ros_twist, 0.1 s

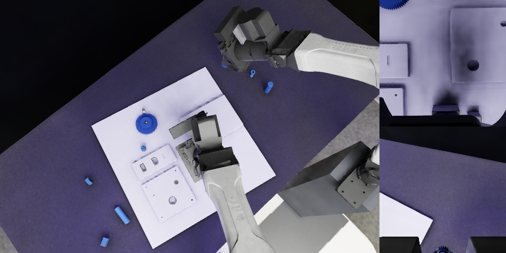R 489 -185 68, 68 16 -72, 23 -97 -1, 12. L 316 66 41, 32 -9 -94, -22 -97 2, 49. Camera 236 198 880, 22 -20 -95, -68 -73 0

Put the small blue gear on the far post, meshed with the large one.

right_twist: {linear: {x: 0.068, y: 0.279, z: 0.008}, angular: {x: 0.07, y: -0.20, z: 0.57}}
right_gripper: {position: 0.000}
left_twist: {linear: {x: 0.007, y: -0.001, z: 0.101}, angular: {x: 0.00, y: -0.03, z: 0.00}}
left_gripper: {position: 0.049}
